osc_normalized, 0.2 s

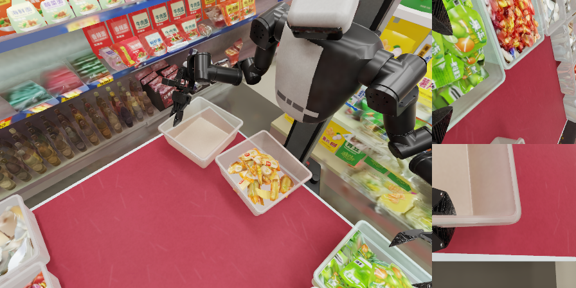R 391 -421 83, 61 25 -75, 17 -97 -18, 5. L 266 545 213, 70 -42 -58, -50 -86 1, 92. Camera 733 300 928, -40 -46 -79, -76 65 0

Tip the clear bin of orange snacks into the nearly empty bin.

[0.002, 0.000, -0.003, 0.000, 0.000, 0.000, 1.00, 0.000, 0.000, 0.000, 0.000, 0.000, 0.000, -1.00]
